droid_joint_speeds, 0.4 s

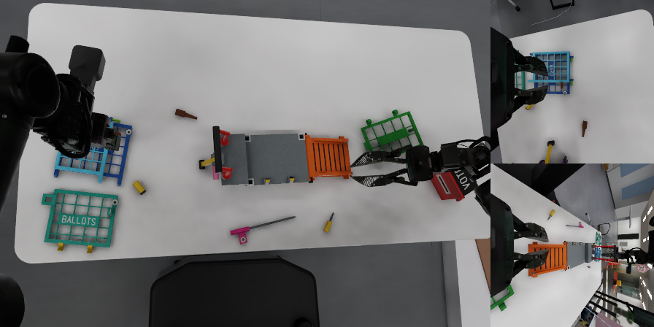R joints -53 -53 92 -57 -48 -35 61, 406 -218 59, -4 85 -53, 100 5 0, 22. L joints -66 45 -63 -61 94 84 23, 466 363 59, 1 -1 -100, -15 -99 1, 27. Camera 300 194 843, 15 -18 -97, -3 -98 18

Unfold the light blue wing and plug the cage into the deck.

[0.00, 0.00, 0.00, 0.00, 0.00, 0.00, 0.00, 0.77, -0.09, -0.02, -0.34, 0.06, -0.02, -0.20, -0.20, 0.71]
